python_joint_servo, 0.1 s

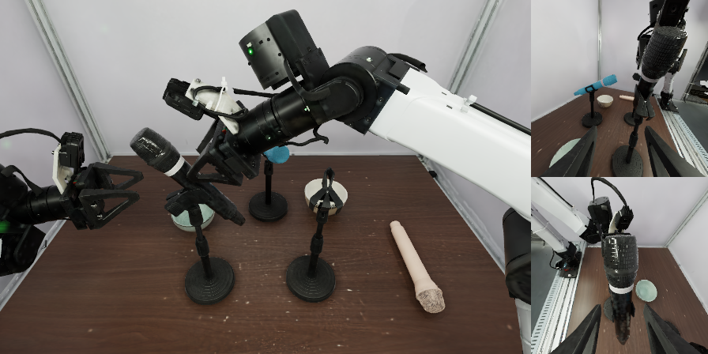R joints 58 119 136 -53 -20 -20, 249 101 337, 12 82 -56, 99 -8 10, 55. L joints 0 75 28 63 75 -21, 279 236 262, 26 -96 6, -96 -25 11, 63. Camera -86 8 581, 77 -1 -63, -1 -100 0
right.servo_j([1.010, 2.085, 2.375, -0.921, -0.345, -0.358])
right.gripper.move(0.055)
left.servo_j([0.001, 1.316, 0.484, 1.099, 1.301, -0.364])
left.gripper.move(0.063)

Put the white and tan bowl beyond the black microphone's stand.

right.servo_j([0.858, 1.959, 2.233, -0.923, -0.388, -0.397])
right.gripper.move(0.051)
left.servo_j([-0.002, 1.264, 0.648, 0.716, 1.142, -0.355])
left.gripper.move(0.064)
